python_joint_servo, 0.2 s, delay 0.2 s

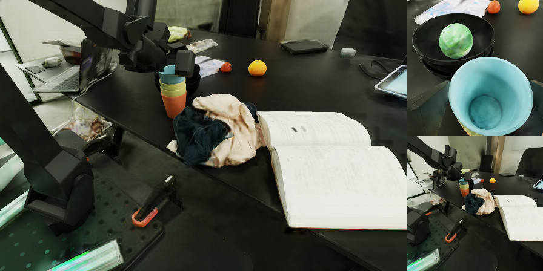R joints 22 83 49 -1 0 0, 392 158 154, 76 32 -56, 38 -92 0, 74. Camera -19 -326 374, 60 54 -59, 65 -76 -2
arm.servo_j([0.382, 1.440, 0.862, -0.019, -0.006, -0.007])
arm.gripper.move(0.074)

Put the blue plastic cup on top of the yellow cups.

arm.servo_j([0.383, 1.459, 0.831, 0.029, -0.004, -0.003])
arm.gripper.move(0.068)
